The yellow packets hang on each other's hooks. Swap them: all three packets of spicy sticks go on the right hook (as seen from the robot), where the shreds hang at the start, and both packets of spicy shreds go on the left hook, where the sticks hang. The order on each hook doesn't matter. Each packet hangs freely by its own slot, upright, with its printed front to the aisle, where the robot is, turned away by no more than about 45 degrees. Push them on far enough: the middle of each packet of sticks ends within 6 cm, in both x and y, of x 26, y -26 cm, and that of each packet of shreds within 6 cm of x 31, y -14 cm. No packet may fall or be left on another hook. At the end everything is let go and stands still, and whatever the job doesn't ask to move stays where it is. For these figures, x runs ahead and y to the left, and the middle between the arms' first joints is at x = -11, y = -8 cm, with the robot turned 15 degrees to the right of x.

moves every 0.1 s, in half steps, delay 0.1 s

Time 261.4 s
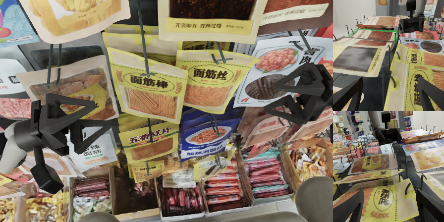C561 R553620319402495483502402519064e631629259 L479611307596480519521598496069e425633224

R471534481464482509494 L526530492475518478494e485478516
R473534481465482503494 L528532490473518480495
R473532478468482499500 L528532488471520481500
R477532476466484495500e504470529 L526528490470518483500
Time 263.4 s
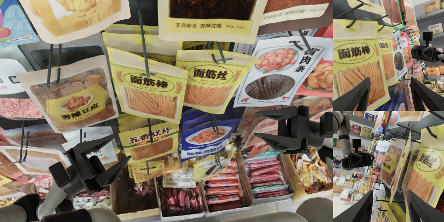C561 R552637316404474508515474595042e615649224 L483638305582464545554519418051e418599246

R507500507491510505500e621030952 L484498498490494496500e502488490
R505500507493508503500e636024957 L488496498492494497500e502492486
R505500507495508503500e648018961 L486492502497494495500
R505502507493508503500e655014964 L486494502494494497500
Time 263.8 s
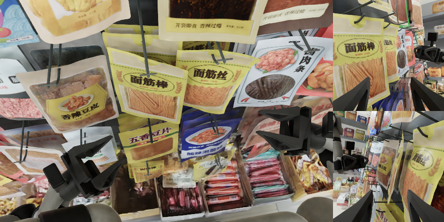C561 R553636317405471514520479596042e609653220 L481638305579465551558512419051e418596245

R505500509493510505500e664010963 L484500501492492497500
R505500507495506503500e673006967 L490500500494496497500
R501502504e682000972 L496498499
Re686000973 Le501498492
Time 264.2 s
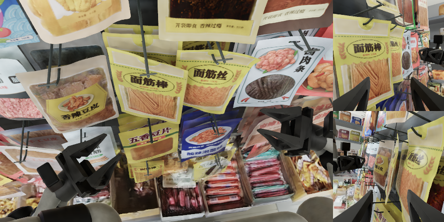C561 R554636318406470518524482595042e606654218 L478637306575465555562508422051e419594245

Re686000973 Le500500490
Re684000973
Re684000973 L497502504
Re684000973
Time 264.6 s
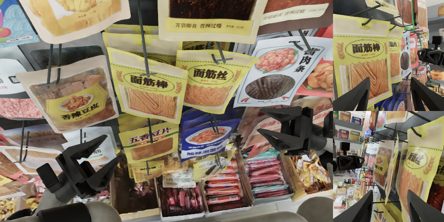C561 R554636318406470518524482595042e606654218 L478637305576465555561508421051e419594245

Re686000973
Re684000973
Re686000973
Re684000973
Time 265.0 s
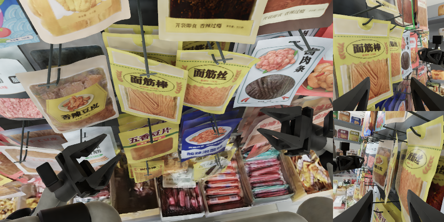C561 R554636318406470518524483595042e606654219 L478637305576465555561508421051e419594245

R498500502e498502502
R491498509502502502500e507502509
R483492518506502503500e518500525
R472490524509500506500e532496540
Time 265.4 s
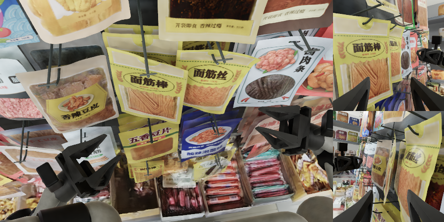C561 R553636319407469520526483595042e607654220 L478637305576465555561508421051e419594245

R461486526509500506500e540492553
R457488530509500506500e547484562
R453486527509500507500e551478573
R450488522507500507500e554468581
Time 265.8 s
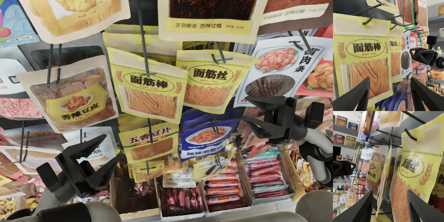C561 R545634325409462519528480594042e615652231 L478637305576465555561508421051e419594245

R451490517505500507500e553458585
R458496510503500507500e551448589
R467502505501502504500e546438590
R478506501497502504500e541426589
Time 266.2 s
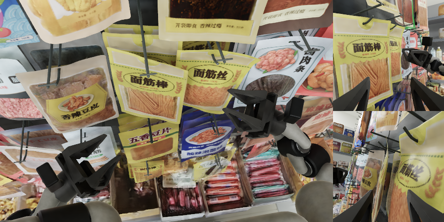C561 R536633328413455520531481593042e625644247 L478637305576465555561508421051e419594245

R492508497496504501500e535416585
R509510495494506499500e528408577
R523512494492508499500e519404570
R537512496490510496500e513400561
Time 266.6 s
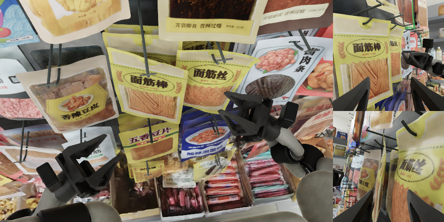C561 R535635328416454528537488592042e631627263 L478637305576465555561508421051e419594245

R551506498490514496500e506400552
R561500499491516494500e499400542
R564496502491516493500e497406534
R564490504493514493500e492414527
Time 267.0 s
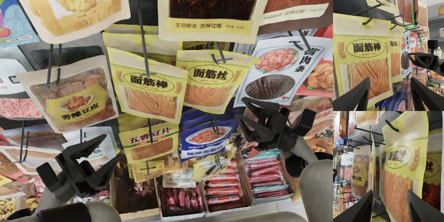C561 R546638327419459542547496588042e632609272 L478637305576465555561508421051e419594245

R559492499491514494500e489428517
R551492500493512495500e490442511
R538488502498510498500e491458507
R522492501e495474505
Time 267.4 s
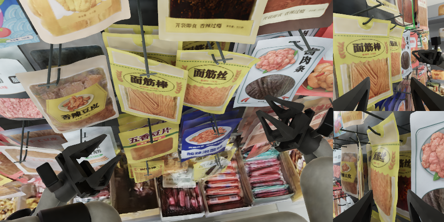C561 R558635328423464552557499582042e630595275 L478637305576465555561508421051e419594245

R510498500e498488502
R504500499
hold
hold
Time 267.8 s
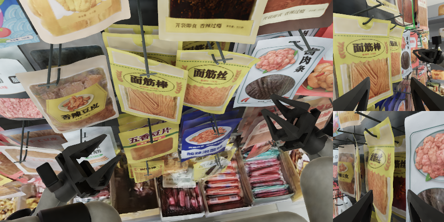C561 R559635328423464553557500582042e630593276 L478637305576465555561508421051e419594245

hold
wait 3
R475496516500500498494
R450496535498502498494
R446492536
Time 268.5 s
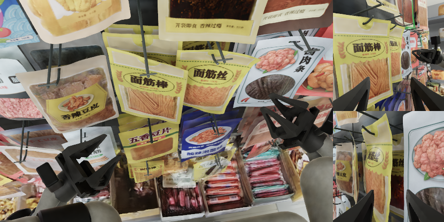C561 R557636330424466555558499581038e630594276 L478637305576465555561508421051e419594245

R451494529
R451496531e507556483
R451492529
R457488530
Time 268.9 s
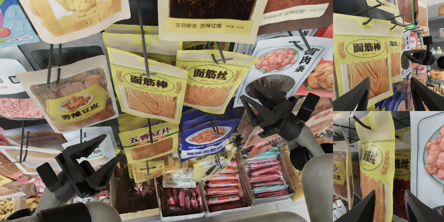C561 R546636337424466555559501581036e632603274 L478637305576465555561508421051e419594245

R475492518
R480496501499490504495
R479498493495480505495
R480498485493474507491
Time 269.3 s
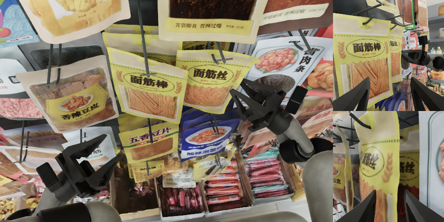C561 R542635339422465552555502584033e632608273 L478637305576465555561508421051e419594245

R483498481493472505494
R490500484495482503500
R492500489495486503494
R490502484493484503494
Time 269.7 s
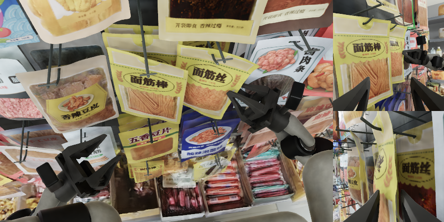C561 R539634336416463541541507591024e632608273 L478637305576465555561508421051e419594245

R490500484493482503500e493488505
R492500489496486501500
R491488494499480504491
R489490490495470507491
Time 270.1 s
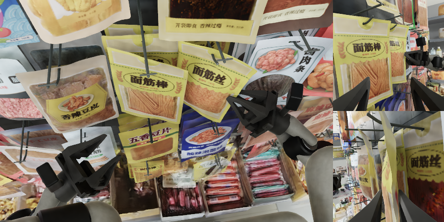C561 R538635333412464531529512595016e631607273 L478637305576465555561508421051e419594245

R491496491495478505492
R494498497498490502500
R494498497500494502490
R496496499502496502493
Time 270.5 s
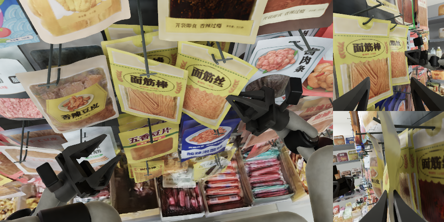C561 R538635332410462524519515597005e631606274 L478637305576465555561508421051e419594245

hold
R496498499
hold
Re495494503
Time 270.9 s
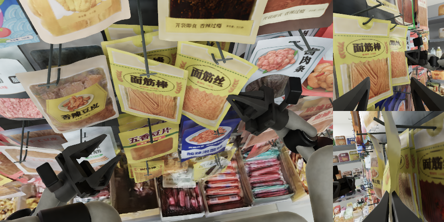C561 R537635332410462523518515597003e631607274 L478637305576465555561508421051e419594245

Re495492503
hold
hold
hold
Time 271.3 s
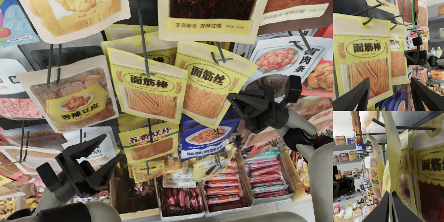C561 R537634333410462523518514597003e631606274 L478637305576465555561508421051e419594245

hold
hold
hold
hold
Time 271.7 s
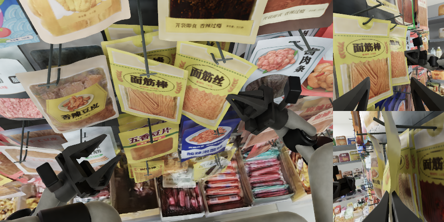C561 R537635332410462522518515597003e630606274 L478637305576465555561508421051e419594245

hold
hold
R507494493488494496497
R513488484479486493497
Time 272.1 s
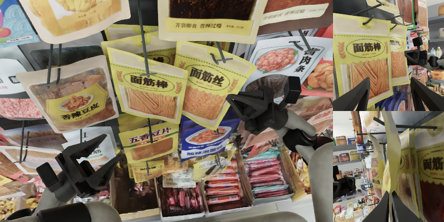C561 R537634332410462522517516597003e630605274 L478637305576465555561508421051e419594245

R515484482476482488497
R515484482477484490497
R515486482475484490497 L511510498493514503495
R515488482475484490497 L519520495489528506495
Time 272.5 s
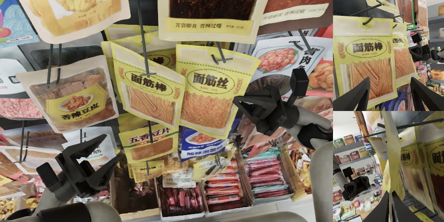C561 R540632328406470516506531595003e630591272 L478638305577466554560507420050e419594245

R513486482479488495497 L526528490485536506500e504490525
R507486483482492499497 L531530485483536503500e501500506
R505488483482492501497 L526524490486532502500
R505486483482492501497e494474473 L527518494487534504500
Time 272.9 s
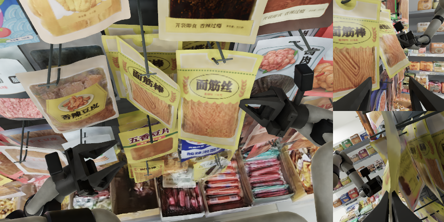C561 R542629324404475511499544590003e628580269 L482644304589474538540502408047e419593250

R505488481488496498497e495478469 L528522492485536506500
R502480486 L528522492485536506500e495514483
R502484484500498500497 L528522492485536504500e491524478
R505490481 L525516496489534502500
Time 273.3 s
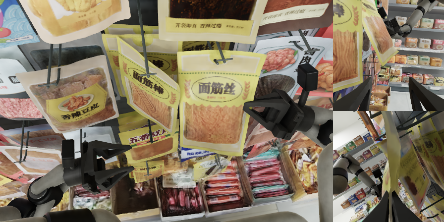C561 R542626321404475510497550586003e627576265 L488649302597481516514491401047e419594250

R504492474 L521522497489532504500
R505496470 L521528493485532504500
R509500459e491482466 L513516496491518503500
R510500447e490480460 L502504498
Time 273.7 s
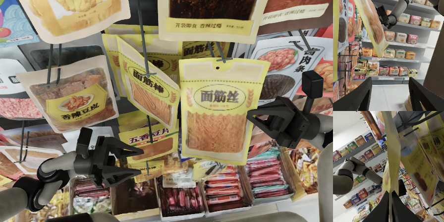C561 R543626315404475511496552585003e626572262 L492653302599485494492483402047e418600248

R503512456510496502497
R497526465519492507497
R488550472522488512497
R477562476524484514497
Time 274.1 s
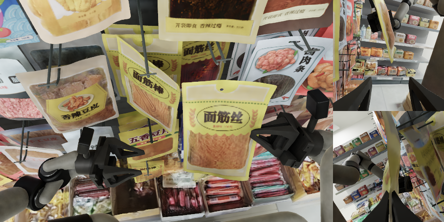C561 R544631305404471503490541591003e627579263 L493653301599485494491482402047e418601248

R465558488524484514497
R464550498520488511497
R467542503517492509497 Le499508492
R481522505509496506497 Le499508492
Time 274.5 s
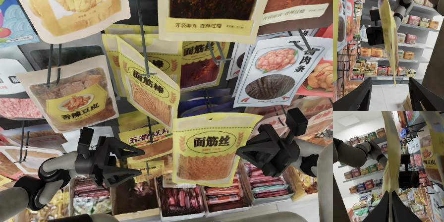C561 R538642302408465486476525594003e629596272 L492653302599485494492482402047e418601247

R485518506508498503497
R485522506508498501497
R484520510508498503497
R487516506506498503497
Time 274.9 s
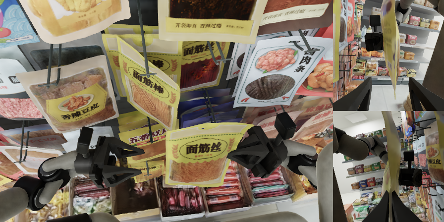C561 R535646302409464481473519594003e628605275 L492653302599485494492483402047e418602247

R489514506508500503497
R491512505506500503497
R491512507504500503497
R491512505506500503497
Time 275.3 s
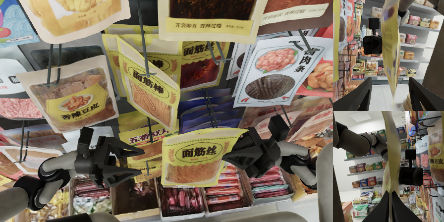C561 R533648302410463478471515594003e627609277 L492653302599485494492483402047e417602247

R491510505506500503497
R495506505
R499500506
R501500506
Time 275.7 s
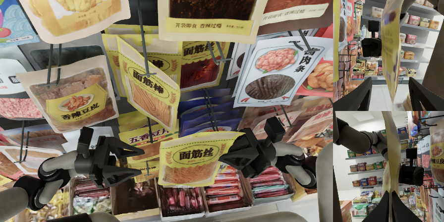C561 R532650302411462476469513594003e626612278 L492653302599485494492483402047e417602247

R501500506
R501500506
R501500506
R501500504
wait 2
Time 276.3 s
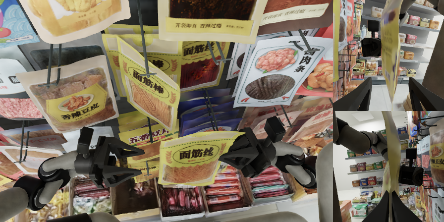C561 R532650302411462476470512594003e626612278 L492653302599485494492483402047e417602247

L526498490500498498492
L543494483500496498492
L549490482499496496495
L540492488498498498494
L533494495500500500494
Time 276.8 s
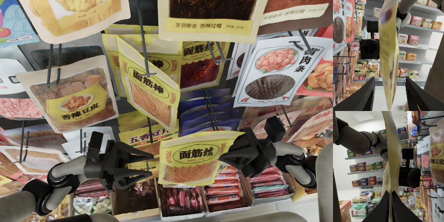C561 R532650303411462476470512595003e626612278 L499653300599484497495483402037e417603246

L529492496
L525492496
L523494496
L517494497
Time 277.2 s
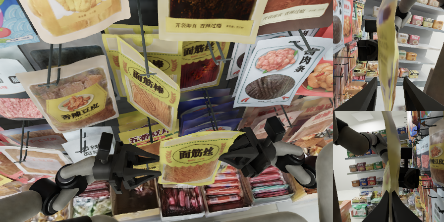C561 R532650303411462476470512595003e626612278 L504653299599486497494482402033e417604246

L514494498500500498486
L518494499500500498486
L520490499500500498493
L516492499
